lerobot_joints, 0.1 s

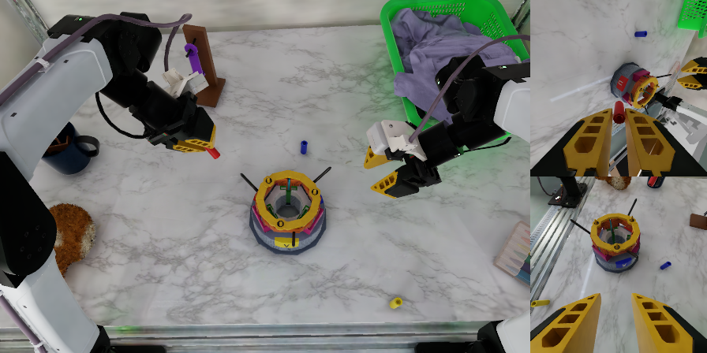R joints 8 99 71 -65 -48 -94, 281 -146 126, -11 73 -67, 99 15 1, 36. L joints -11 111 98 -76 35 -6, 337 131 148, -13 -57 -81, -7 -81 58, 13. Camera -4 8 696, 45 4 -89, -1 -100 -5
{"right_j1.pos": 7.7, "right_j2.pos": 98.5, "right_j3.pos": 71.0, "right_j4.pos": -64.7, "right_j5.pos": -47.9, "right_j6.pos": -94.1, "right_grip.pos": 39, "left_j1.pos": -11.4, "left_j2.pos": 111.2, "left_j3.pos": 97.6, "left_j4.pos": -76.2, "left_j5.pos": 35.3, "left_j6.pos": -5.8, "left_grip.pos": 14}

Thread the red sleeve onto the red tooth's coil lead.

{"right_j1.pos": 7.7, "right_j2.pos": 98.5, "right_j3.pos": 71.0, "right_j4.pos": -64.7, "right_j5.pos": -47.9, "right_j6.pos": -94.1, "right_grip.pos": 39, "left_j1.pos": -13.8, "left_j2.pos": 106.9, "left_j3.pos": 88.1, "left_j4.pos": -68.2, "left_j5.pos": 43.3, "left_j6.pos": -3.2, "left_grip.pos": 0}
